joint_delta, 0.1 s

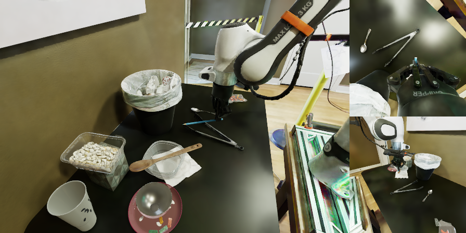R joints -1 -4 -5 -153 -2 150 -41, 415 -40 190, 0 -2 -100, -60 80 -1, 6. Camera 349 532 630, 33 -72 -61, -92 -40 -3

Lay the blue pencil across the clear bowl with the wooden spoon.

R542604543635484441553494
